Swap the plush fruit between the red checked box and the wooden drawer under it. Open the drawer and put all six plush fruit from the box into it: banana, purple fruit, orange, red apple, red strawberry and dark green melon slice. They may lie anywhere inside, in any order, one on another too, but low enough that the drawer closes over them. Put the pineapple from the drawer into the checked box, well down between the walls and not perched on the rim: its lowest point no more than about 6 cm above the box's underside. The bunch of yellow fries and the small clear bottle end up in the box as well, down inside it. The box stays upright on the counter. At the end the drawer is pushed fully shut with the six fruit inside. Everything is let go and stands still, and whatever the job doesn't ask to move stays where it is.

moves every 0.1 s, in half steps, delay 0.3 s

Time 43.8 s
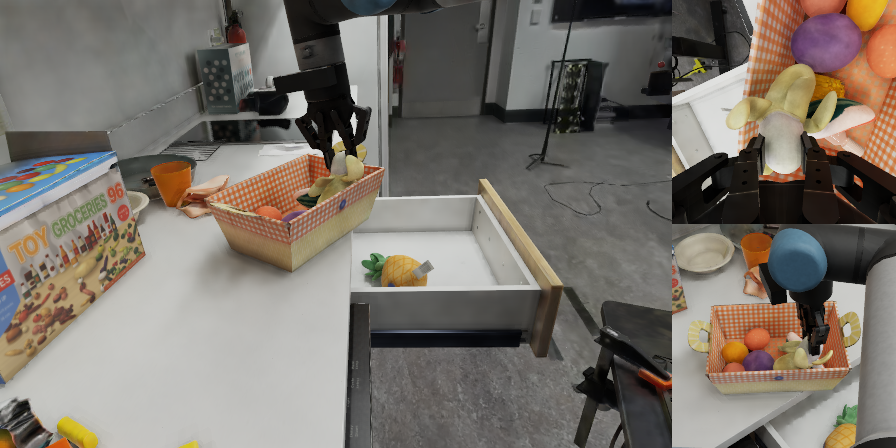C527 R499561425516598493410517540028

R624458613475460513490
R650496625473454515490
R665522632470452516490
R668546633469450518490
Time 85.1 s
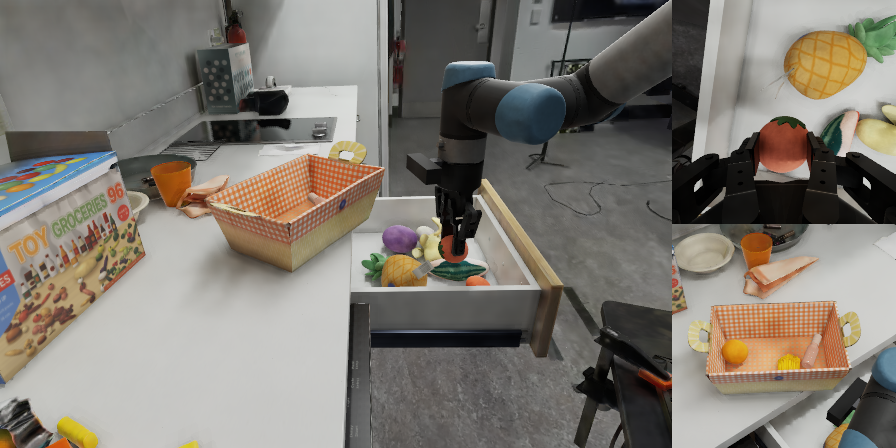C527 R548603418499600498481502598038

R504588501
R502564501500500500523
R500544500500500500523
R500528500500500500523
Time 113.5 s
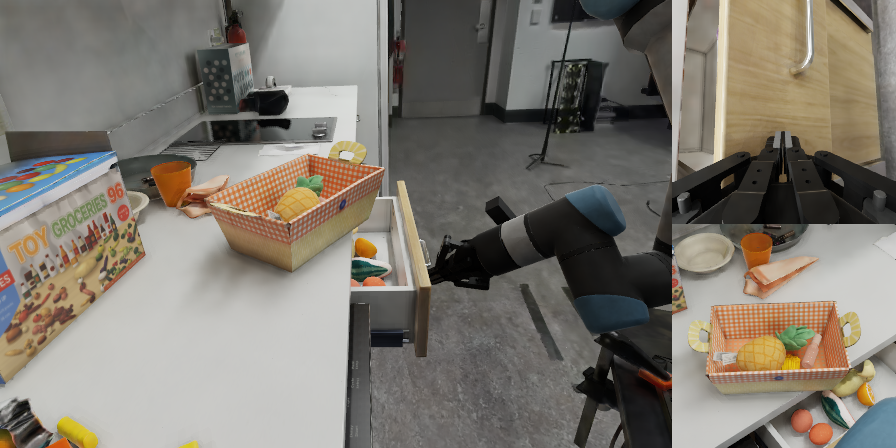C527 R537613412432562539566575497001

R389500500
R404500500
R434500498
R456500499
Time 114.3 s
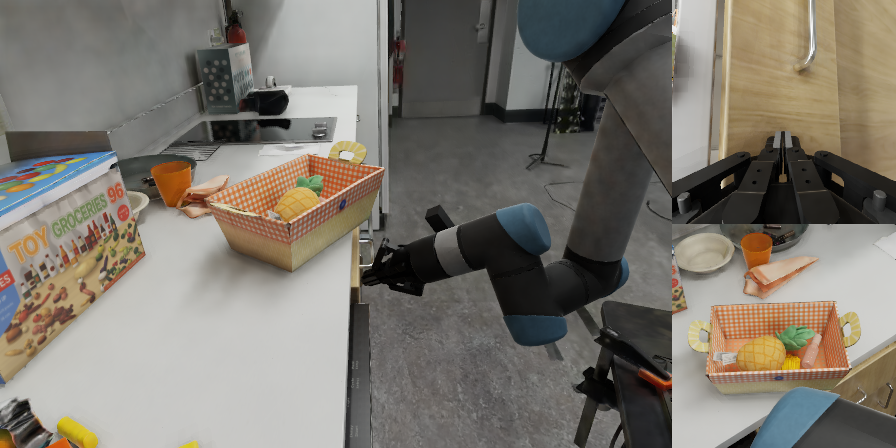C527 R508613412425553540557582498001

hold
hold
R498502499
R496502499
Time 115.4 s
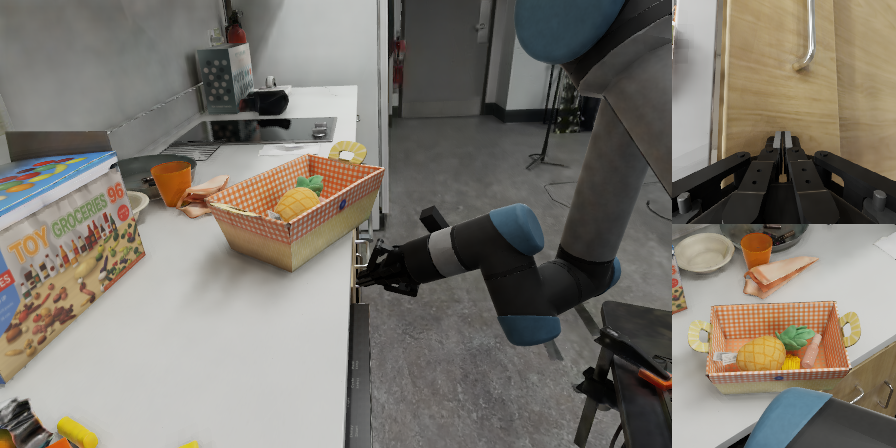C527 R506613412425553540557582498001

R496498501
R496498501
R496498501
R496498501
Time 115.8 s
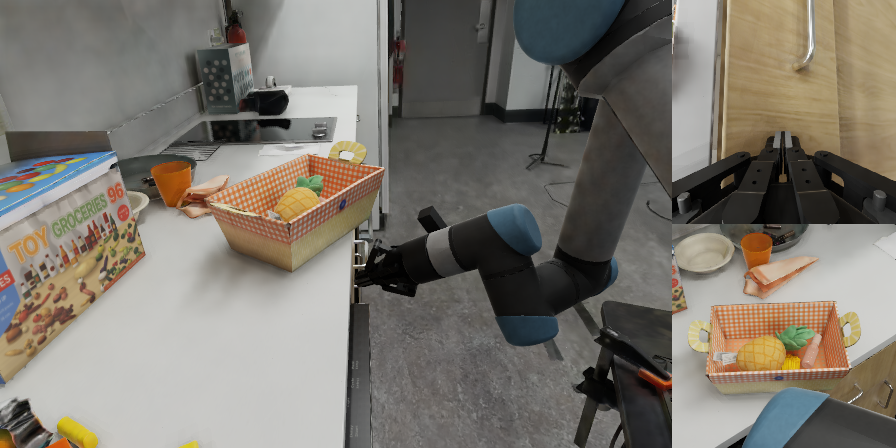C527 R505613412425553540557582498001

R494498500
R494498500
R494498500
R500500500
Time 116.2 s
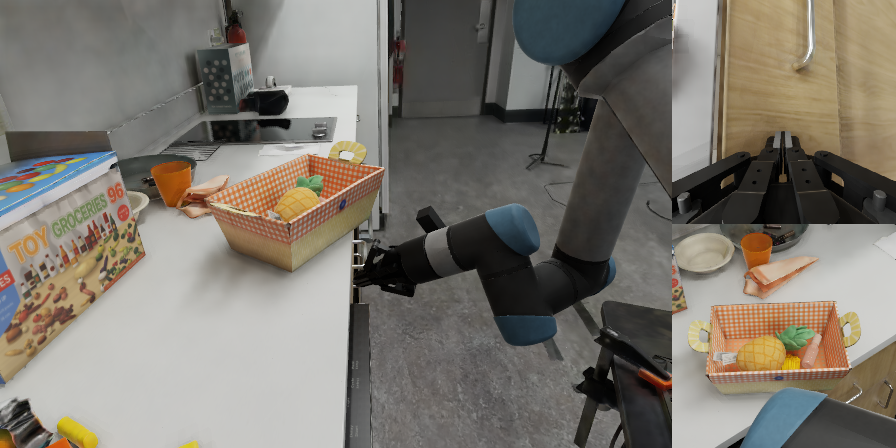C527 R505613412425553540557582498001

hold
R502500499
R502498499
R505498497
R507496498
R507496498
R506496500
R504496499
R504494501
R502494501
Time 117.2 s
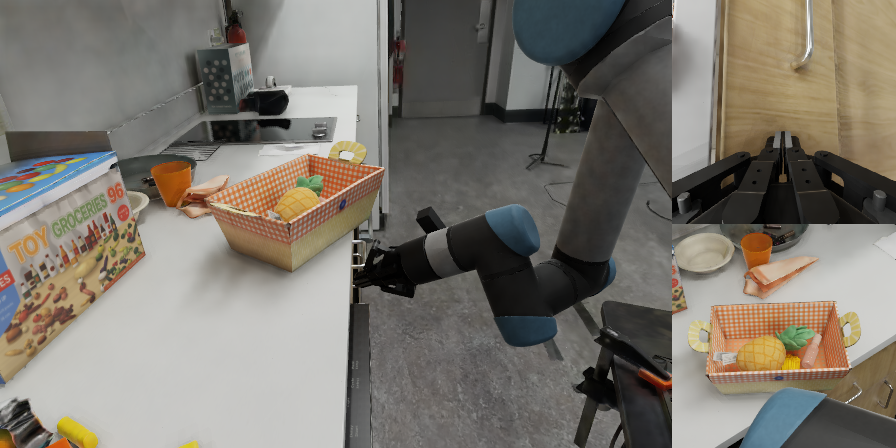C527 R505613412426554540558582498001

R502494501
R500496500
hold
hold
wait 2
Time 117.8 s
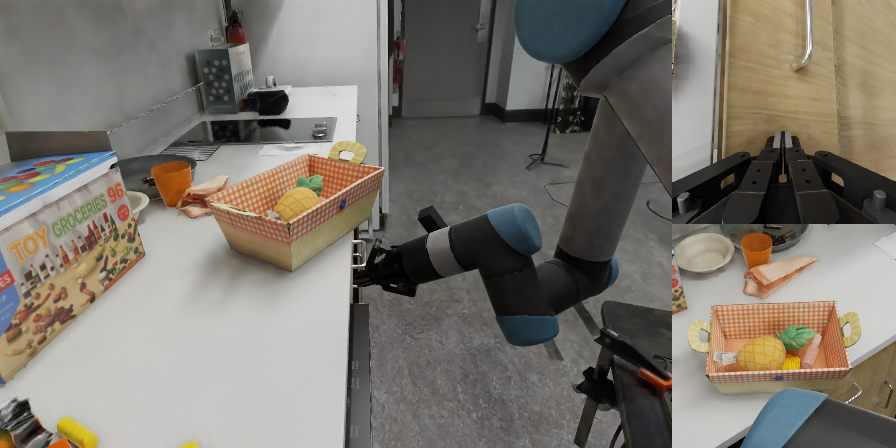C527 R505613412425553540557582498001

hold
R523496499499498491499
R546490499497498482499
R572478497495496475499
R593466497494494471499
R604454496492494470540
R608446495492492470540
R598448494493492475540
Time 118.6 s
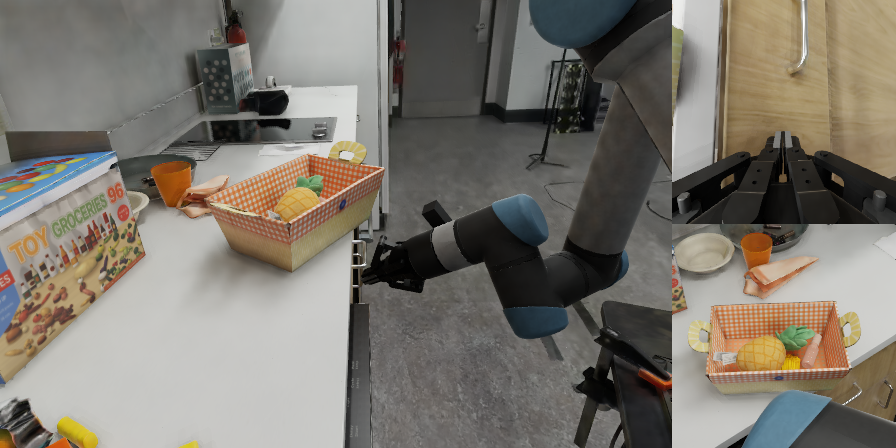C527 R510611412428558539562579498001

R586454493494494479540
R561468493494496486540
R539480495497498491540
R522490496497498495540
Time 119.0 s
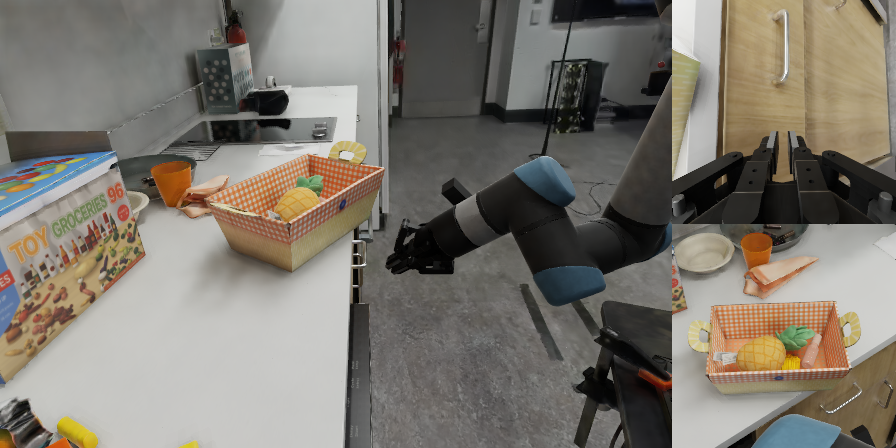C527 R522605412435567535571571498017

R511496497499498498540
R507500498498500499539
R504500499498500499527
R502502499498500499513
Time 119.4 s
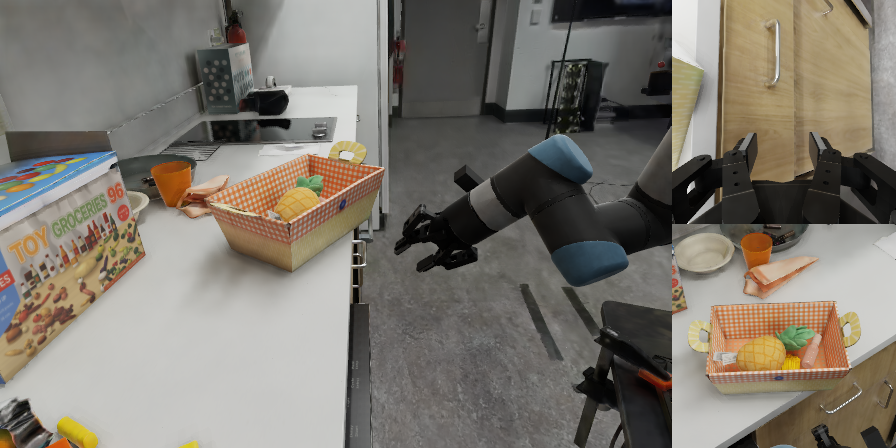C527 R527602411437570534574567498047

R500502500500500500505
R500502500
hold
hold
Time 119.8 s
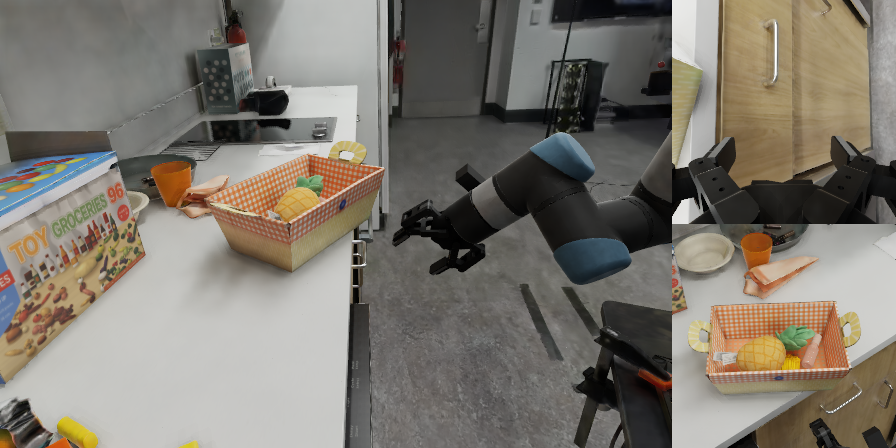C527 R528602411438571533574567498084

hold
hold
hold
hold
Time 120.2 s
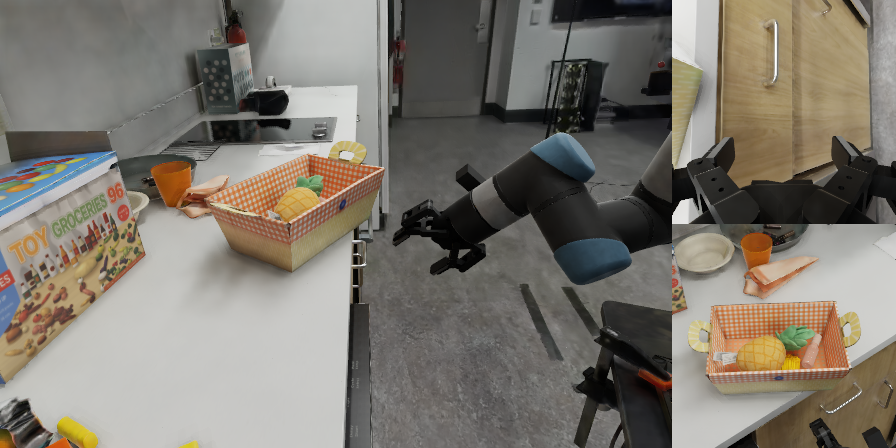C527 R528602411437571533574567498085

hold
hold
hold
hold
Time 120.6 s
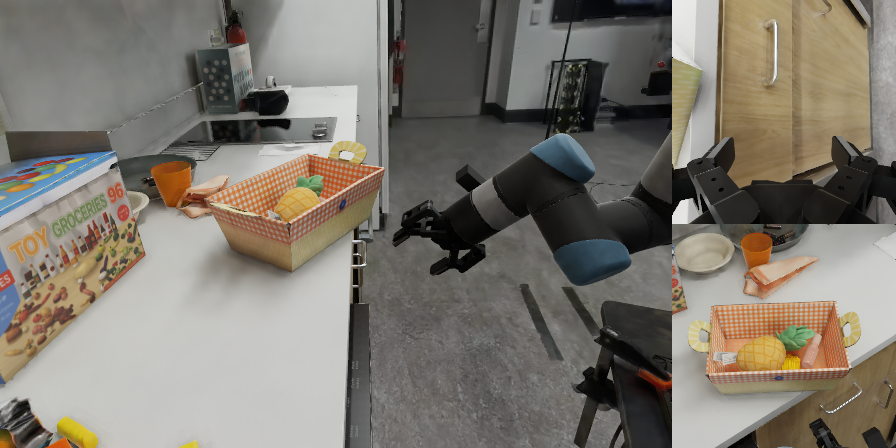C527 R528602411437571533574567498085

hold
hold
hold
hold
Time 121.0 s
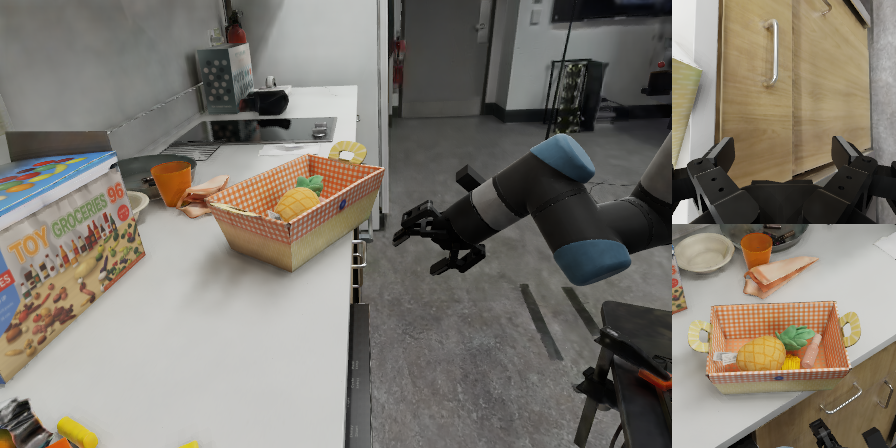C527 R528602411437571533574567498085

done
